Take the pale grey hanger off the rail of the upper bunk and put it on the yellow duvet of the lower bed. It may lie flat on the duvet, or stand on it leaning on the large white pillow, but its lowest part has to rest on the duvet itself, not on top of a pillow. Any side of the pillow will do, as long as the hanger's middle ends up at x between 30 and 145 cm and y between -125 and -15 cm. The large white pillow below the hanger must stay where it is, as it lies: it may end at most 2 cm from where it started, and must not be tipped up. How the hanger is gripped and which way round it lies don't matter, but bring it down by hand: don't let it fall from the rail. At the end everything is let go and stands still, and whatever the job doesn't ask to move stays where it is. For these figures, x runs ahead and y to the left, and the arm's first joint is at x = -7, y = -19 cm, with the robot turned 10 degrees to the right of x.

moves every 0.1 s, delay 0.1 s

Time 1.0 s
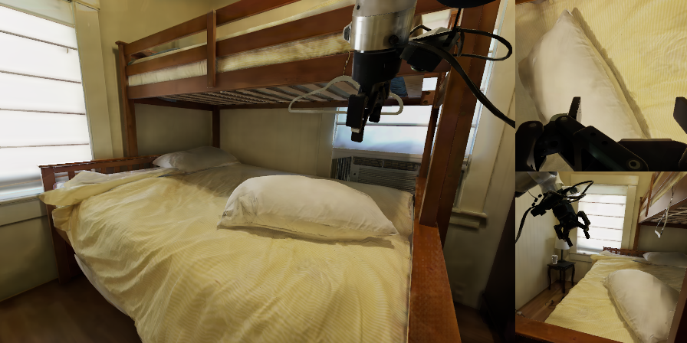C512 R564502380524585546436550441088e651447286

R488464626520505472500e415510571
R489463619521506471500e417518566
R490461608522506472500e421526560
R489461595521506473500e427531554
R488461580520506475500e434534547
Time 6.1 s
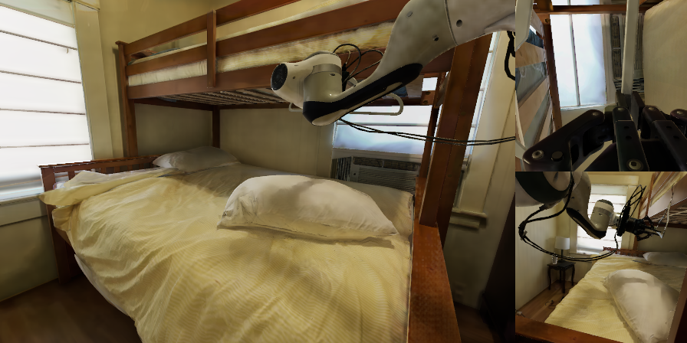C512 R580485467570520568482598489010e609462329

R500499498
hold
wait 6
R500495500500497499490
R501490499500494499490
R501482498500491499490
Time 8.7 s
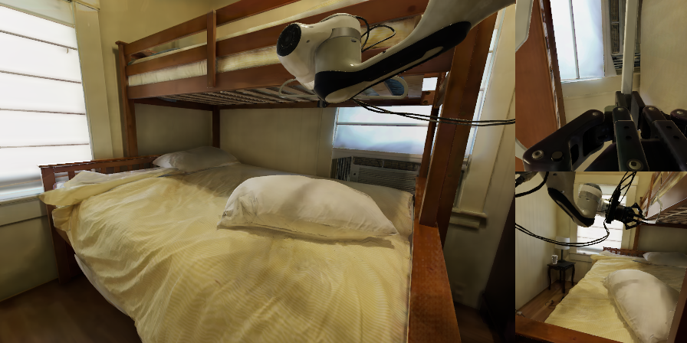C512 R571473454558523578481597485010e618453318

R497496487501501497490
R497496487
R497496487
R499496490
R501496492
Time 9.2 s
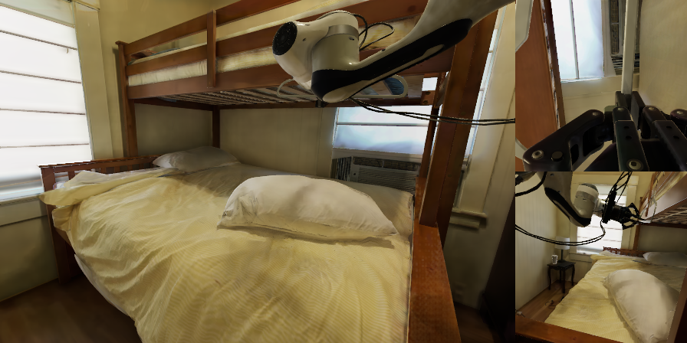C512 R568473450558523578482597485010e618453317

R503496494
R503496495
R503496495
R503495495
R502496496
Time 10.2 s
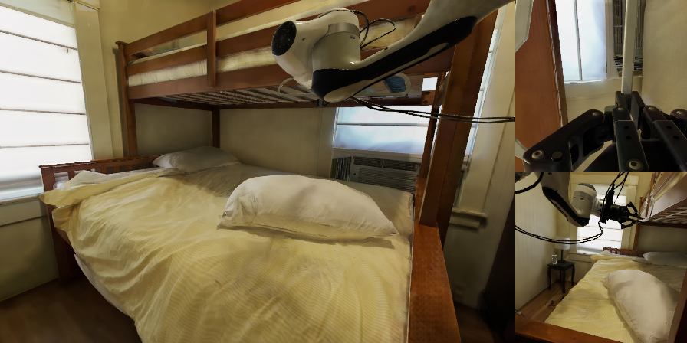C512 R569472449559521578484598486010e618453316

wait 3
R496506500499499501490e500500500
R489523498495497502490e499501501
R478550494488495504490e497502503
R466581488481492507490e494503504
R455607479474490509490e492505507
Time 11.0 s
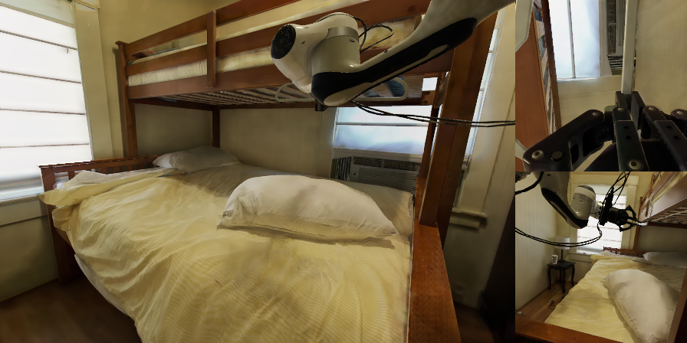C512 R565482446556528578482596478010e618453316

R448627468468489511490e490507510
R461594476476492509490e492506509
R460599467473492510490e492506510
R456609454469491513490e493507511
R449626434463491517490e492508513
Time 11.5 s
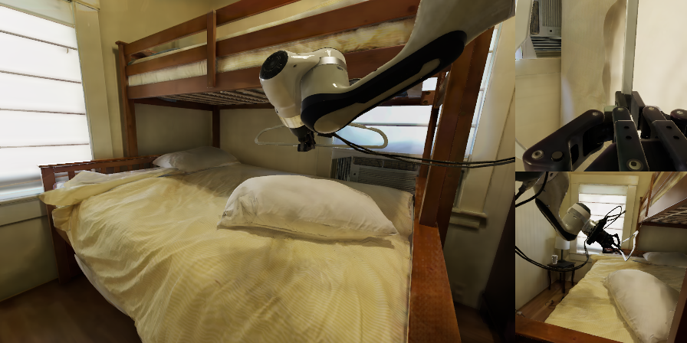C512 R550519435544556570476582449010e615454318

R462592450472494513490e494506511
R462589442472495514490e493507512
R460587433470497517490e494508513
R457592419466499520490e494508514
R458586416467501520490e494509516
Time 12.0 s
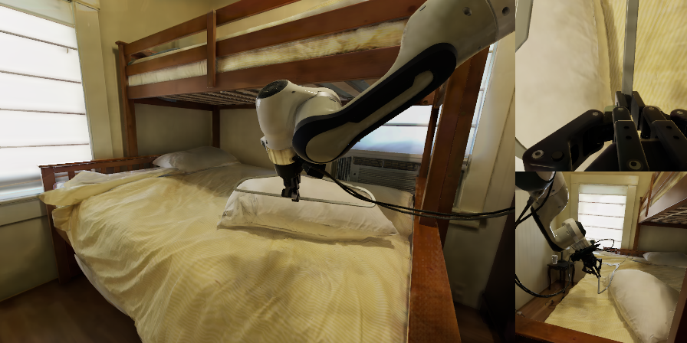C512 R535558409526586544467551421010e612457320

R462574421469503519490e494509516
R467558431473504518490e496509515
R472543445478505516490e497507513
R478530460483505513490e499506512
R483517475488504510490e500504509
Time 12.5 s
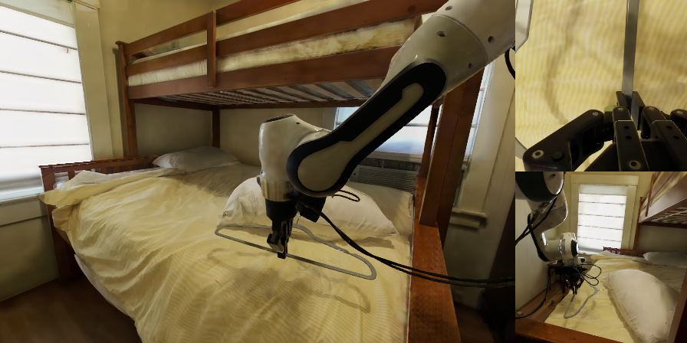C512 R524584379509599511456514411010e610459324

R488508489493502507490e501503508
R490502497496501505490
R491499501497500505490
R492498502497500504490
R492498502497500504490
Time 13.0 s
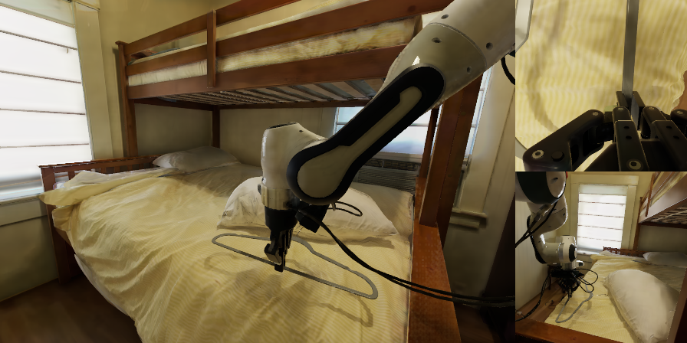C512 R522587374505600505453507412010e610460325

R492498502497500504490
R493499503498500503490
R495500503
R496501502
R496501500
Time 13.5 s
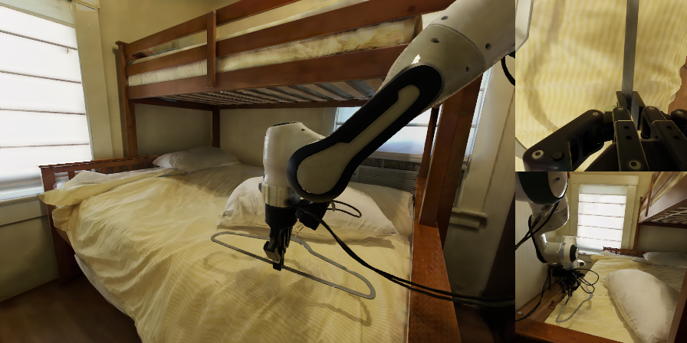C512 R521587375502600503453503412010e610460326

R497500500
R497500501
R498499501
hold
hold
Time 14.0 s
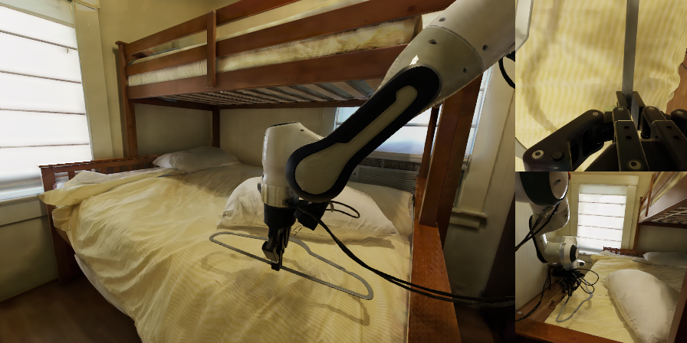C512 R520587375501600503453503412010e610460326

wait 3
R502509500
R502517499
R502522499
R501523501
R500520502
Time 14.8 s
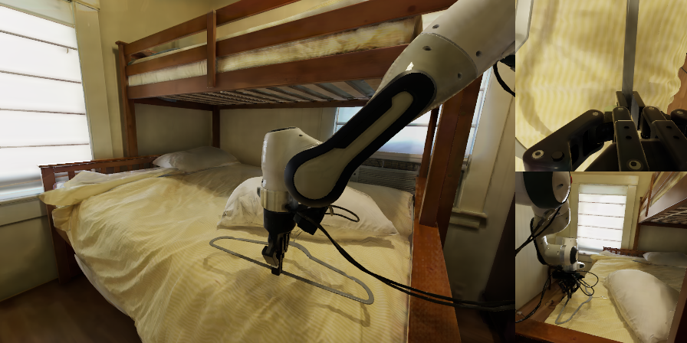C512 R520591374502600501453502412010e609461328

R501516504
R501511505
R501509505
R500509505
R500510504503501500490
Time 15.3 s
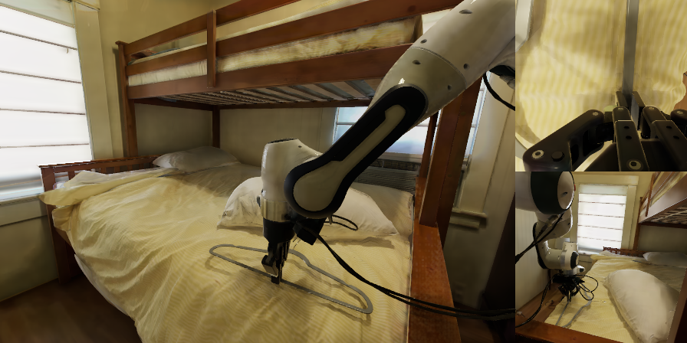C512 R520596373502600500454501411010e607464330

R500510504503501500490
R500508504503501500490
R500505505503501500490
R500503505503501500490
R499501505504501500490
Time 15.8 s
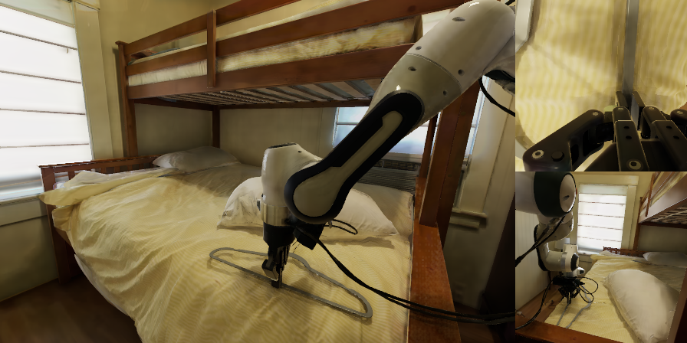C512 R520598373502600499454500411010e606465331

R499501505504501500490
R499501504503501500490
R500501503
hold
R500501501501501500525
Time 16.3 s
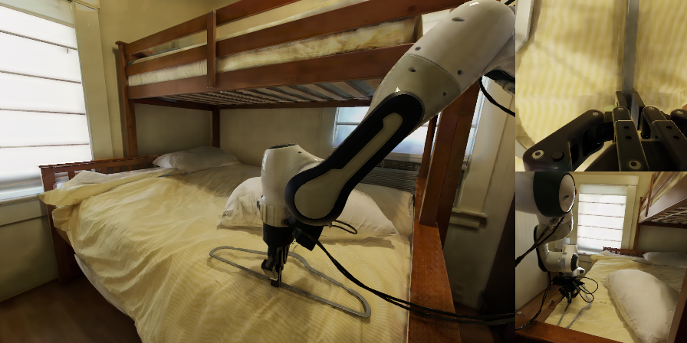C512 R520598374502600502453502412010e606465331

R501500500501500500525
R501500499500500500524
R501500499500500500515
R501500499500500500507
hold
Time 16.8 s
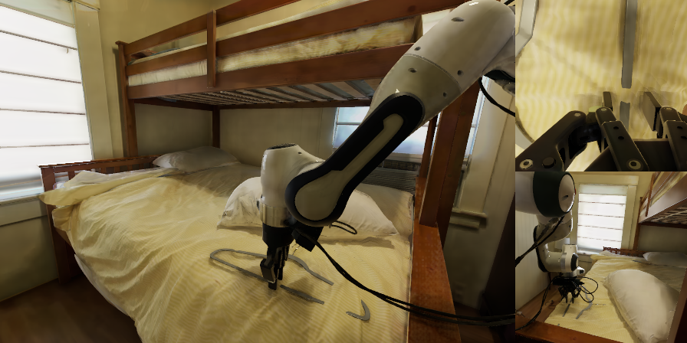C512 R520599375502600503453503412035e606465330

hold
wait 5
R501488499500500500518
R501475499500500500518
R501455499500500500536
R502438498499500500528
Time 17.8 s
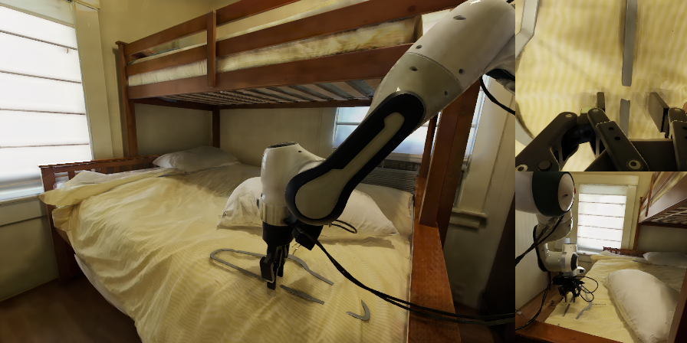C512 R519597375501600503453504412051e607464329

R504430496498500499533
R504428495498499499524
R505449496498498499516
R505470496497498499507
R505488496496498499500
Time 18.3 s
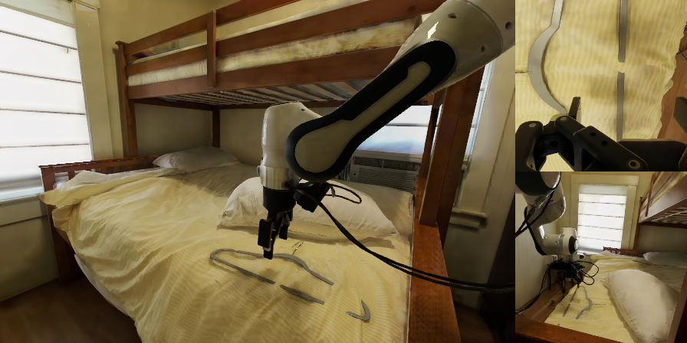C512 R519575375501600506452506413088e613457322

R504497496496498499500
R503499496496498499500
R503499496496498499500
R502498497496499500500
R500498498
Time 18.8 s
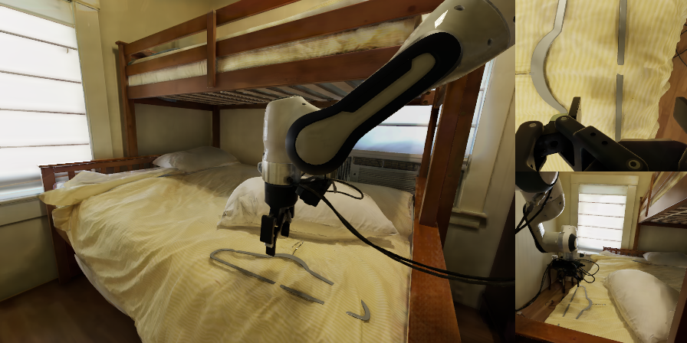C512 R520574375502600504453504412088e614456321

R499498500
R498498500
R498498500
R498499500
hold
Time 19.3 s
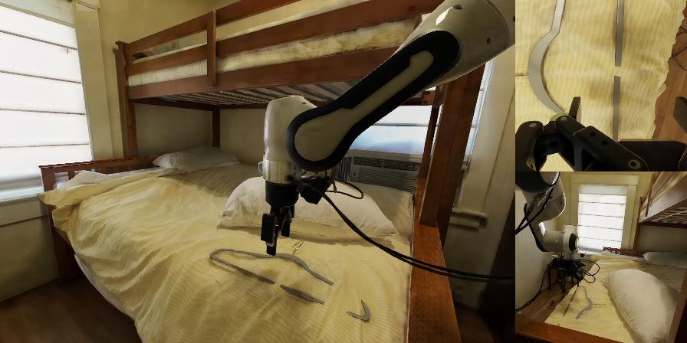C512 R520574374501600502453502412088e614456321

hold
hold
hold
hold
hold
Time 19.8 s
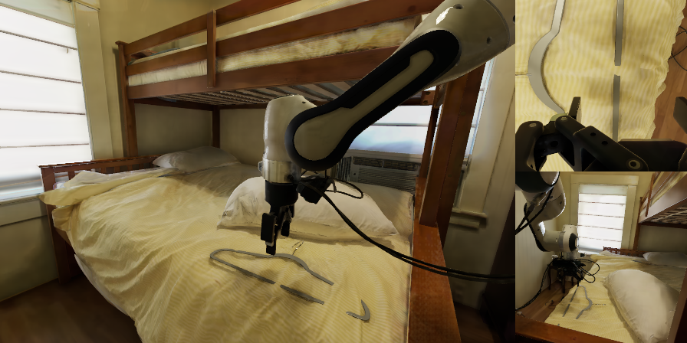C512 R520573374501600502453502412088e614456321

hold
hold
hold
hold
hold
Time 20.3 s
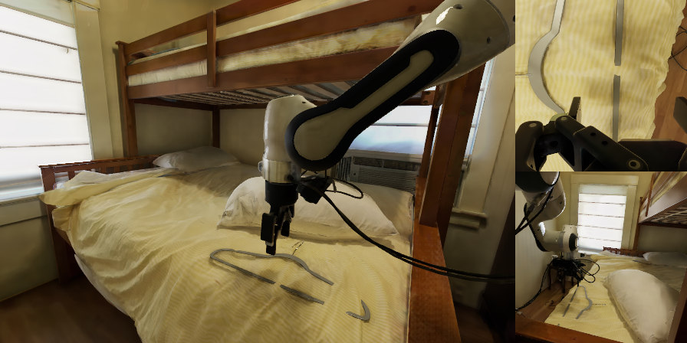C512 R520573374501600502453502412088e614456321

hold
hold
hold
hold
hold
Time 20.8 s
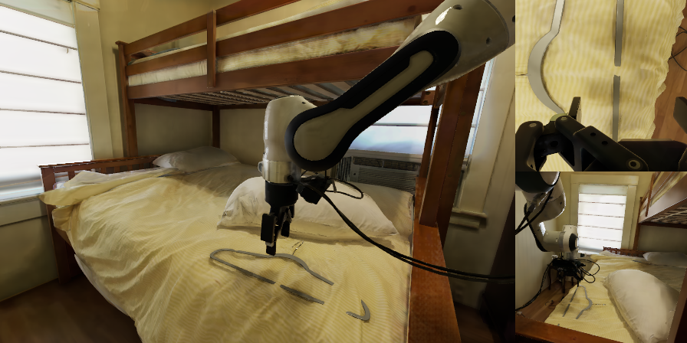C512 R520574374501600502453502412088e614456321

done
